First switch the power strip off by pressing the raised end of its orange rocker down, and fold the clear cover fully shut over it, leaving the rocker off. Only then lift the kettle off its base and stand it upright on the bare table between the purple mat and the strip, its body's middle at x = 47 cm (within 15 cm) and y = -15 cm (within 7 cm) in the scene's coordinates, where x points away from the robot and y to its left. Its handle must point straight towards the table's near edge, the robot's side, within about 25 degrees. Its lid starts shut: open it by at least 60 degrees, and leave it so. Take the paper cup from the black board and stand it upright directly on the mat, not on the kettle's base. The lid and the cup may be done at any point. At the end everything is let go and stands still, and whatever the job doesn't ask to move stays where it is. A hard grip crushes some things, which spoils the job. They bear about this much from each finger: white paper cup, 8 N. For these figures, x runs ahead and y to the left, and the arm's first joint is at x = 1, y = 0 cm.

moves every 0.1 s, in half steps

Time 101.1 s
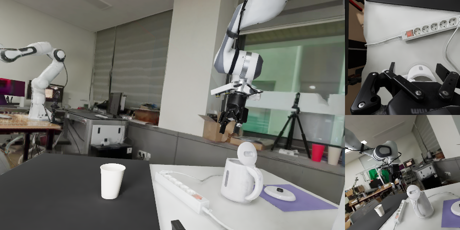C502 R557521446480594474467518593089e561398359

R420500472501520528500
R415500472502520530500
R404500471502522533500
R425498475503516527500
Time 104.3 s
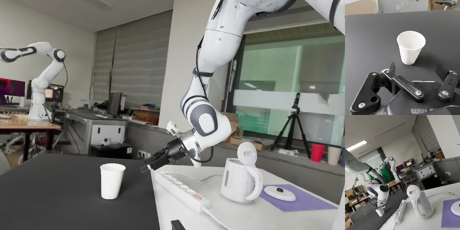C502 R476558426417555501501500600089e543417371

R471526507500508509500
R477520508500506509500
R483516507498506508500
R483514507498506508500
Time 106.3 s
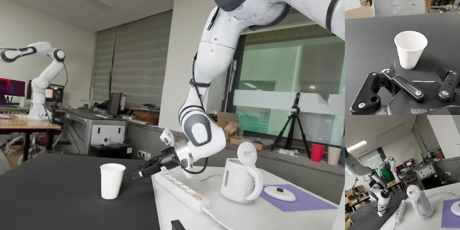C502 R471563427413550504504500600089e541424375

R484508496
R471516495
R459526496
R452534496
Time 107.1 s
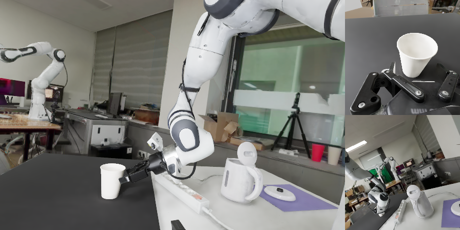C502 R460569425413549503503500600089e535430375

R473526508
R475524509
R477522508498504495500
R478520506497504496500
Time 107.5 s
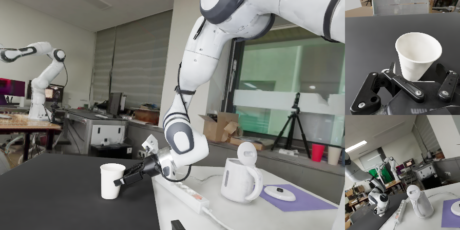C502 R456571426413549503503499600089e533433375

R481516506
R482516504
R484516505
R484516505
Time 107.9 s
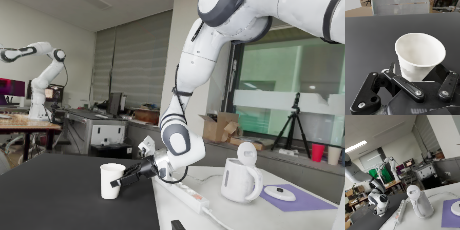C502 R453573426413549503503499600089e532435375

R484516505497504496500
R488514505498504495500
R494512503498504495500
R498508504
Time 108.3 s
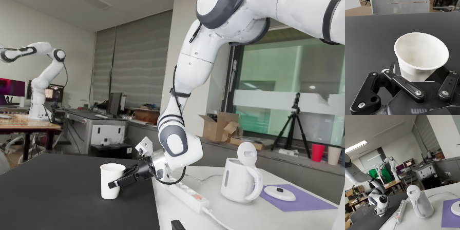C502 R452574426413549503503499600089e531437375

R500506504
R500506504
R500506504
R499504502
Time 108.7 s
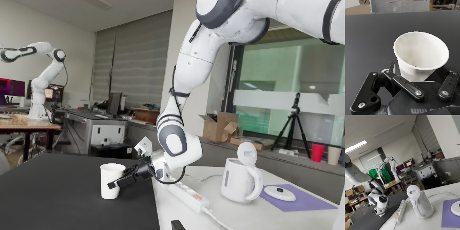C502 R451574426414550504504499600089e531437375

hold
hold
hold
R503500504
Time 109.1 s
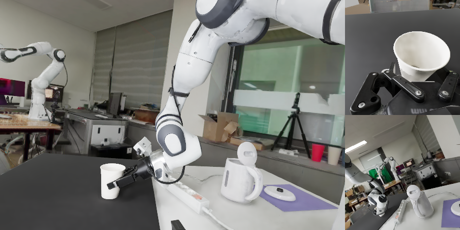C502 R451575426414551504505500600089e531437375

hold
hold
hold
hold
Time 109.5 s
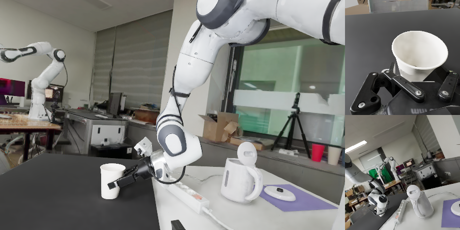C502 R452575426414551505505500600089e531437376

hold
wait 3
R501500498500498500489
R501500498500498500489
R501500498500498500492
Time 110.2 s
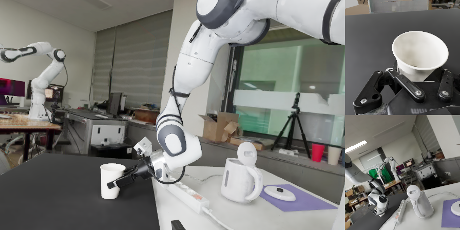C502 R451575426414551504505500600077e531437376

hold
hold
hold
hold
hold
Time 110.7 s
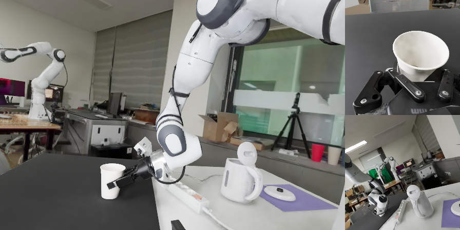C502 R451575426414551504505500600077e531437376

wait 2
R500490500
R500482500
R500474500
R502468501
R503460499
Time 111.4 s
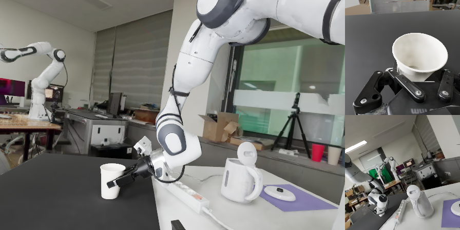C502 R451574427414551504504500600077e531436375

R504458497
R506446494
R509436491
R511424488
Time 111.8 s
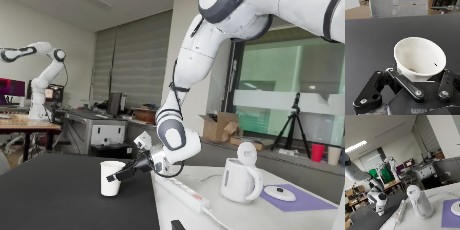C502 R450568428413550504504499600077e532433374

R513416489
R514422487
R517430486
R516452484
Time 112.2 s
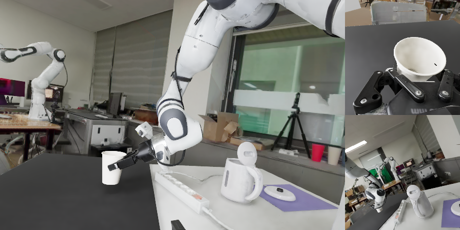C502 R450559428413549504504499600077e534427372

R516470484
R516484484
R513490484
R512490486
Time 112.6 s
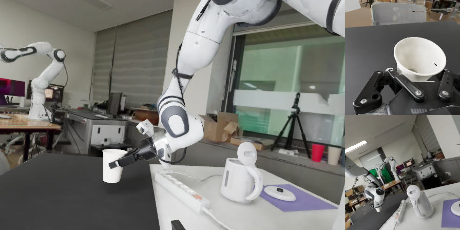C502 R451557427413550504504500600077e535424371

R508488489
R504488493
R500492496
R497498496
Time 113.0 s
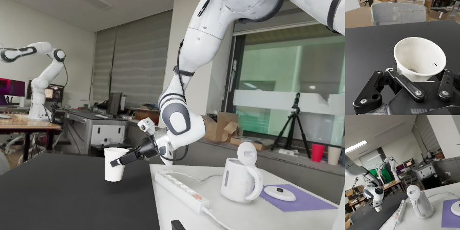C502 R452555427414551504505500600077e535422370

R497502496
R496504498
R497504501
R498504504
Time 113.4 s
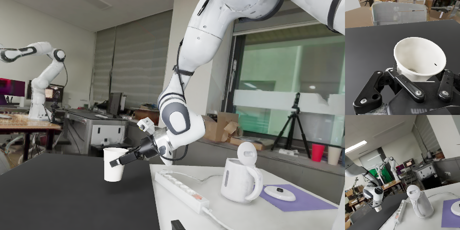C502 R452555426414551504504500600077e536421370

R498504504
R500504504
R500504504
R498504504
R498504504
R514490508
R531478510502504501500
R566450518502506501500
R593422521501510503500
R618396521501510503500
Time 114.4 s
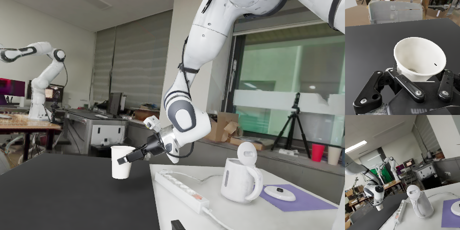C502 R459552430415552507508499600077e539418369

R629378518500512504500
R633372511499510506500
R630370505499510506500
R627374501496510507500
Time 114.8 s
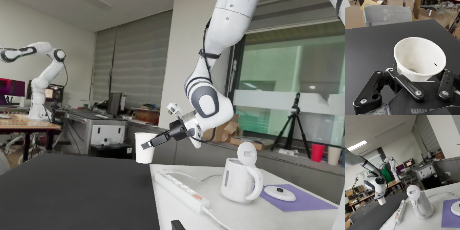C502 R479537436416553513514499599077e550406364

R625376500498510508500
R625378500498510508500
R625380500499510506500
R613394498499510506500
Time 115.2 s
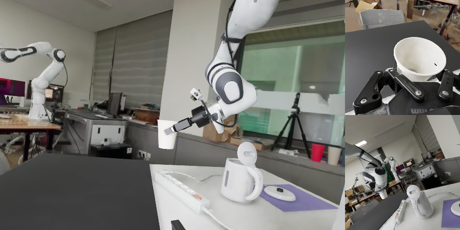C502 R498522440417553517520499598077e560396355

R598408496499510506500
R585422494498508508500
R560442490498504508500
R561450492500506509500
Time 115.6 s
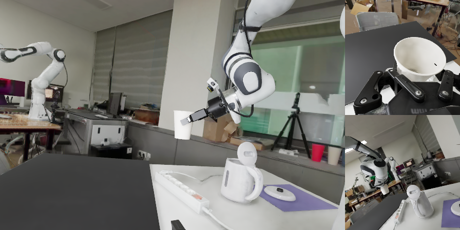C502 R511513442418553522525499597077e567391348

R566452495501506507500
R578448499501508507500
R563452498501506507500
R566452500501508507500
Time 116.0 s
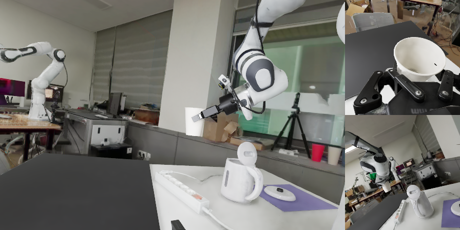C502 R522508444419553526530499595077e571389345

R571454500501508507500
R579456502499508506500
R564460499501506507500
R568462501501508507500
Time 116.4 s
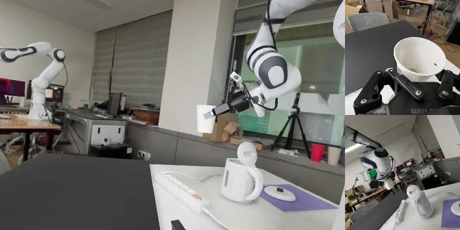C502 R534505447421553530535499594077e575387342

R570466502501510507500
R579468505501510507500
R564470501501508507500
R567472502501508507500
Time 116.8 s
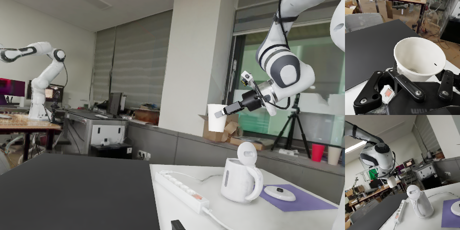C502 R545503449423553535541499591077e578387341

R571474504501510507500
R580476507501510507500
R565476506501508507500
R569478511502510505500
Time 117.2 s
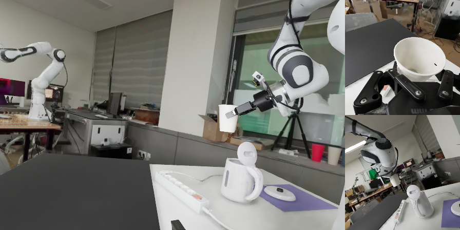C502 R557502451425553540546500589077e580387340

R572480514502510505500
R582482517502512505500
R567484516503508506500
R571486516502508505500
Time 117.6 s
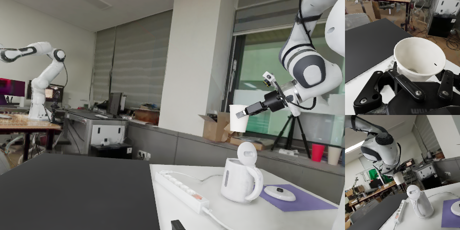C502 R569500453428552545553499585077e582387340

R574492520502510505500
R585494524502512505500
R569496520502508505500
R573496521502508505500
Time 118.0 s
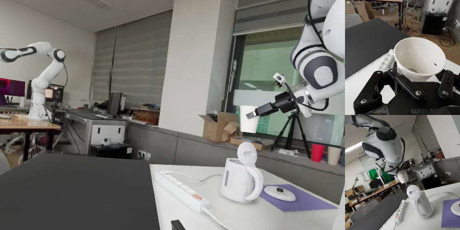C502 R580500455431552550559499581077e584387342

R576496523502510505500
R586496526500510504500
R569494524502508505500
R572494523502508505500
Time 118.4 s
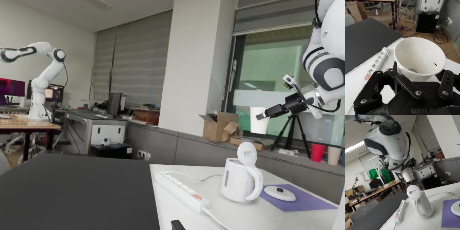C502 R592500457434552555564499577077e585388345

R575496525503510504500
R588496527503512504500
R571496525502510505500
R574494527502510505500
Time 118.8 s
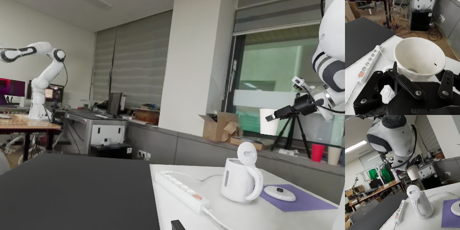C502 R604500459438553559569499573077e587390348

R578496529502512505500
R587494532504512505500
R573494529504510505500
R575498530504510505500
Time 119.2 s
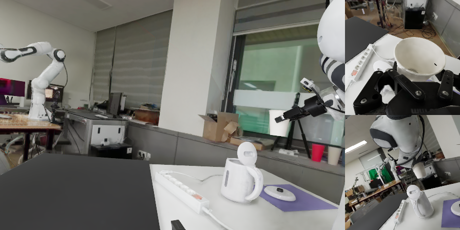C502 R616500462442553562573499568077e589392351

R579502530503512506500
R589506533503514506500
R573506529504512505500
R575512530504512505500
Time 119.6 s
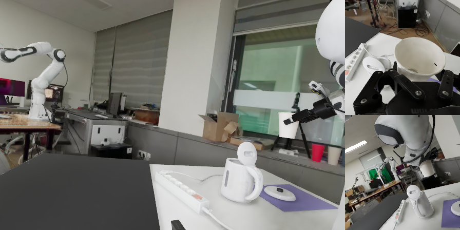C502 R627501464447553566578500563077e591395356

R577518531506512506500
R586522531506512506500
R571520528504510505500
R572528526504510505500
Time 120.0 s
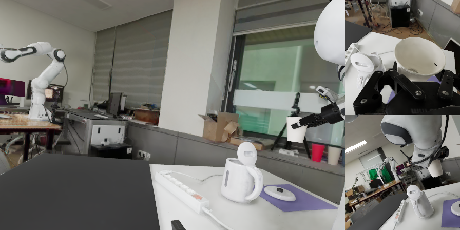C502 R638505466452553570582500557077e594399361

R571536528504510505500e540546544
R578544529504510505500e545552547
R563538526506508506500
R561546526507508504500
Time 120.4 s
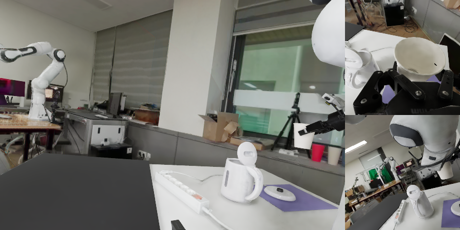C502 R649511468456554572585501552077e598404366

R556556526507508504500
R558566527508508502500
R548554524508506502500
R545562522509504500500
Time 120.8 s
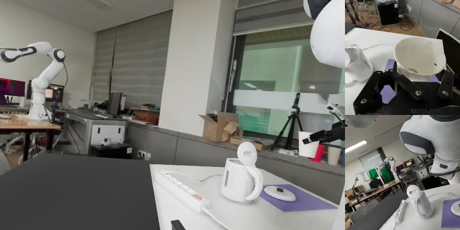C502 R656521469460554574588502547077e602411372

R541568520509504500500
R542578519509504500500
R534564516509502500500
R534568516511502501500
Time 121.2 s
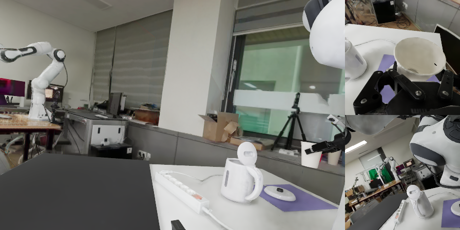C502 R661532470462554575590502544077e606418376

R535570519512502500500
R538580518512504500500
R532566517512502500500
R533570516510502499500
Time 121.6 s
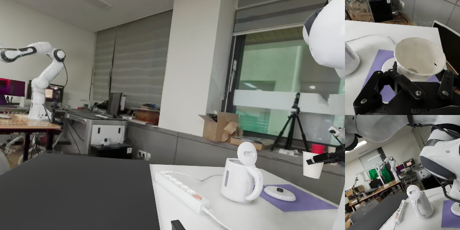C502 R665543470464554576591502541077e610426380

R536572517510504499500
R536572517510504499500
R534578516510504499500
R533580516510504499500
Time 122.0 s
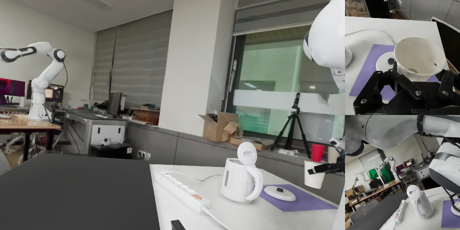C502 R668554470466554577592503538077e613435383

R530580516510502499500
R525576516510502499500
R521556516510500499500
R516548516511500497500
